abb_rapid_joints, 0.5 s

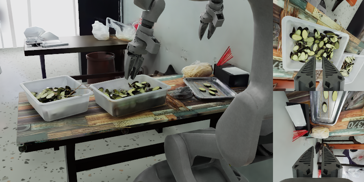R joints -2 -29 -63 -48 -73 63 51, 778 -295 255, 52 -15 -84, 14 99 -9, 39. L joints -10 23 113 -63 9 -25 -78, 609 207 132, 10 30 -95, -40 89 23, 29. Camera -570 611 534, 88 -32 -36, -35 -94 0
T_ROB_R: MoveAbsJ [-2.3,-29.4,-63.0,-47.6,-73.2,63.2,51.2], vmax, fine, tool0;
T_ROB_R: g_MoveTo 38.9;
T_ROB_L: MoveAbsJ [-9.8,23.1,113.2,-63.2,9.2,-24.8,-77.7], vmax, fine, tool0;
T_ROB_L: g_MoveTo 28.6;

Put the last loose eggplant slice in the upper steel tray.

T_ROB_R: g_MoveTo 40.3;
T_ROB_L: MoveAbsJ [-8.1,19.9,121.1,-51.2,6.7,-30.2,-74.0], vmax, fine, tool0;
T_ROB_L: g_MoveTo 30.3;
